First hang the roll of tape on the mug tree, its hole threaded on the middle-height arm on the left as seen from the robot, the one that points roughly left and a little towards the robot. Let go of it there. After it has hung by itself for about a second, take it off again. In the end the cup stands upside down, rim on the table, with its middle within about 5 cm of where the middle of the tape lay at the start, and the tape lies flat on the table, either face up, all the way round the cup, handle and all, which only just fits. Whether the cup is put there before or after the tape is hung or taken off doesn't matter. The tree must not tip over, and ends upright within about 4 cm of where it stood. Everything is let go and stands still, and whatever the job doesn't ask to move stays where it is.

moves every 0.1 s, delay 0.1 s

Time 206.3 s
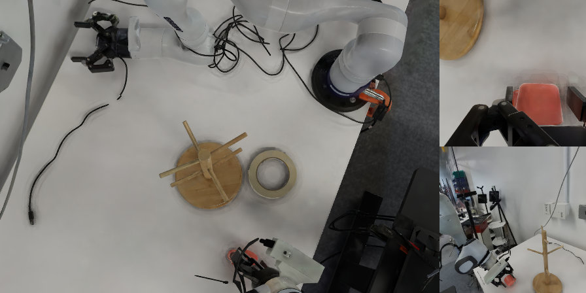C580 R516805241473588539578543455070e570659189

R501501500486496501500
R501499503480495502500
R503493508476495502500
R503490509475495502500
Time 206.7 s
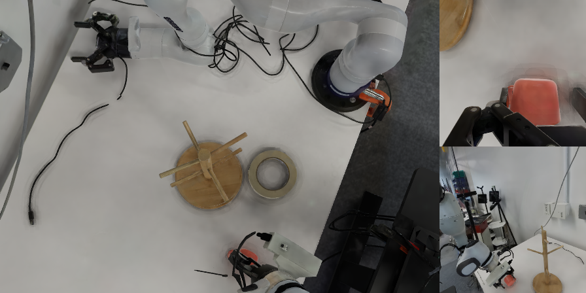C580 R515809240470593523580537453076e572656207

R505490506475494502500
R506492500475493501500
R507494496475492500500
R507497495475492500500e561510589
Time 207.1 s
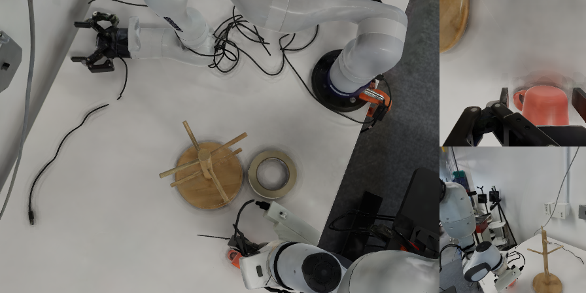C580 R514807243467594501581529450076e582653235

R506500496474492500500e563522587
R503505497474492500500
R499507497474492501500
R495509494474491503500
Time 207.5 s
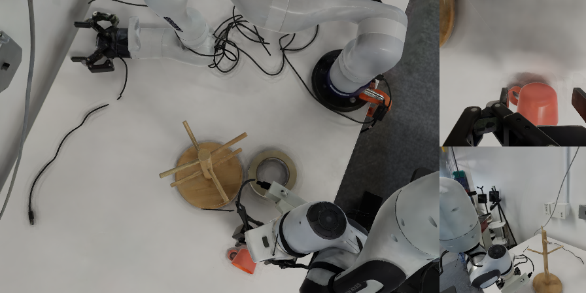C580 R517805244468592477584517449076e600656258

R493509492473490503500
R493509490480492503500
R493508489486494503500
R496508486492495502500e507524516
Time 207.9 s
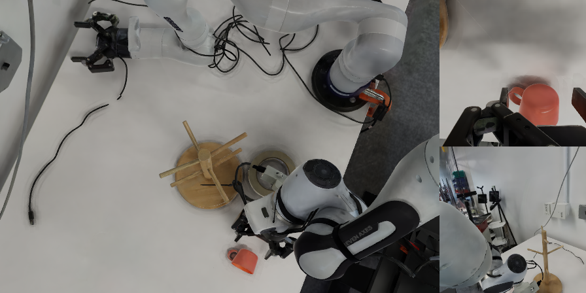C580 R517806246467584457586509450076e614667273

R499506484496494500500
R501505485497494499500
R503504488498495498500
R503505492499496498500
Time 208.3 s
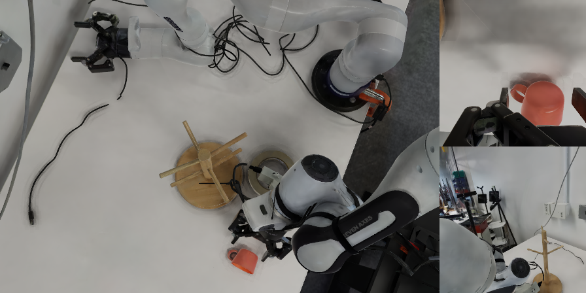C580 R515806244466581453587508451076e616672276

R502505496500497499500
R501504498
R501504500
R501503501
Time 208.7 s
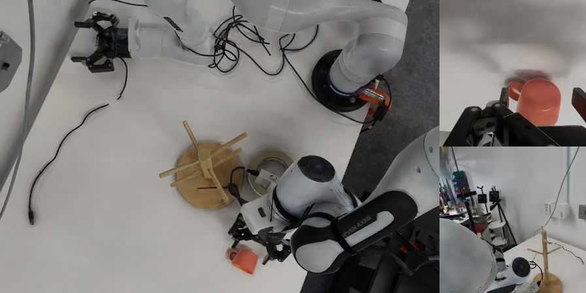C580 R516807242468581451588507454076e616672276

R502503501
R501502501
hold
hold
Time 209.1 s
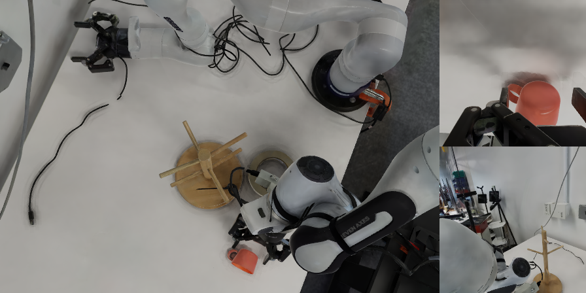C580 R516807242468581451589507454076e615672276

hold
hold
R500499501500501500460
R500499501500501500460
R500499501500501500460
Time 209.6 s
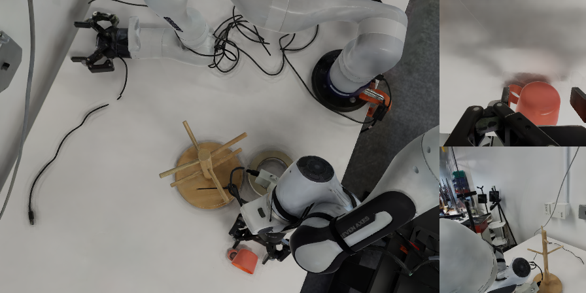C580 R516807242468581451589507454068e615672276

R500499500500501500460
R500499500500500500460
R500499500500500500460
R500499500500500500460
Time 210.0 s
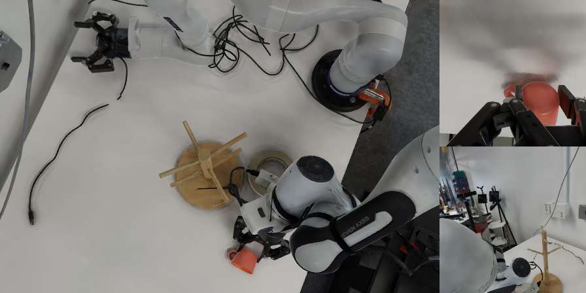C580 R516807242468581451589507454046e615672276

R500499500500500500460
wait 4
R501477498502500499490
R501455496505500499490
R505443490512499498490
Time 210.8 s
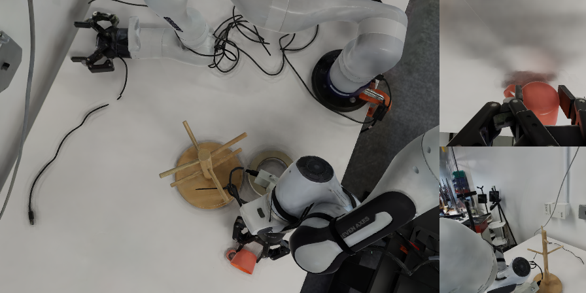C580 R515806242468581451589508454046e615670275

R513440484519498495490
R521450482525497492490
R525460484529497491490
R526470494531498491490
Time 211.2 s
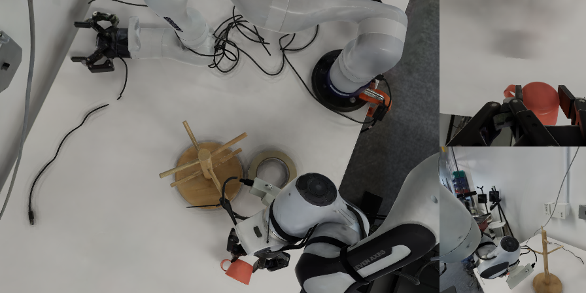C580 R513788236470588463591514460046e614653260

R524475505532498492490
R523477518533499493490
R522479529533499495490
R521481538532499496490
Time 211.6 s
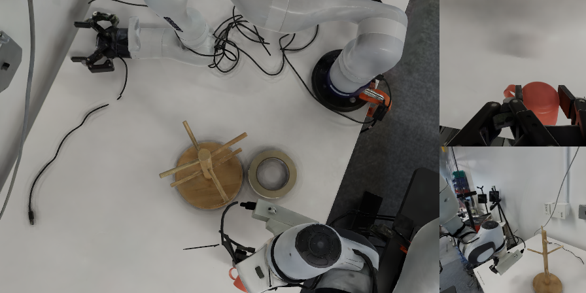C580 R517784235477596484593517468046e609639240

R520481542531498497490
R518484543529498497490
R516487541527499498490
R515492541526499497490
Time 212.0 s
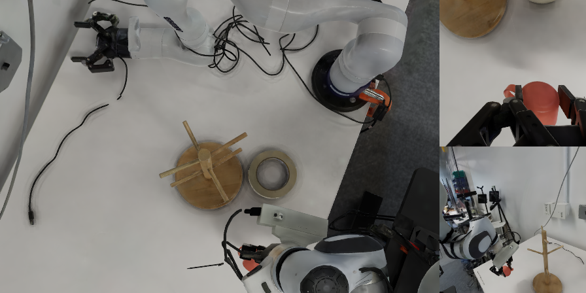C580 R522780246481597514595522479046e607634224

R512495542526499497490
R508496542526499497490
R506498542526499497490
R505500540526498497490
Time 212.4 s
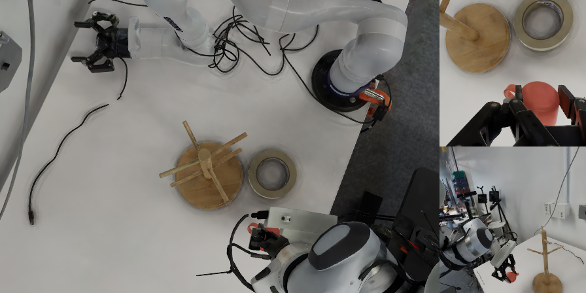C580 R527778261484589542597522490046e607633222

R504503539525498498490
R504507538524498498490
R504510537523498497490
R504512537523497497490
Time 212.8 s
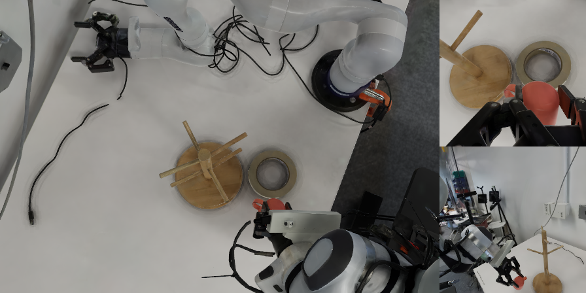C580 R530777273484575565598521499046e604634222

R503514536523497497490
R504515536523497497490
R504517536523497497490
R503525531519497497490
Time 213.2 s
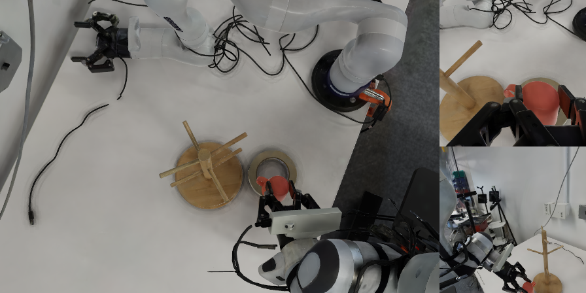C580 R531778283484558580598517507046e599638226

R502531524514498498490e460531521
R501534517510499498490e462531519
R499530512507500499490
R498527506504500500490
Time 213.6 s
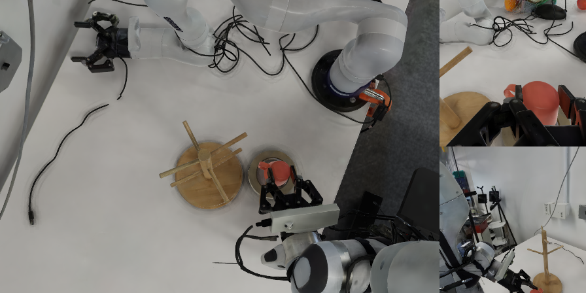C580 R532783291483545588598512512046e591644231

R499524503
R500522502
R501520502
R501519501
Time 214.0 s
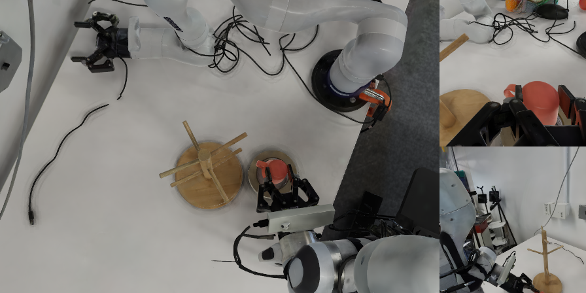C580 R532788292483543589598512513046e586648233

R501519501
R502519500
R502517500
R502514500
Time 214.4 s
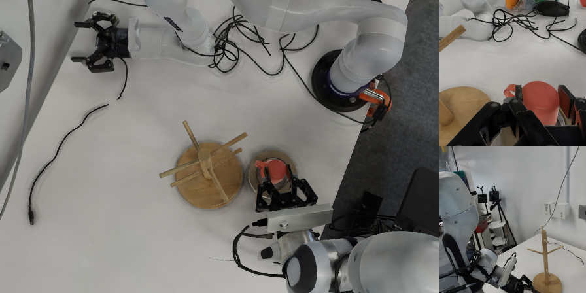C580 R531790292483543589598512513046e584650235

R502511500
R503509500
R503508500
R503508499
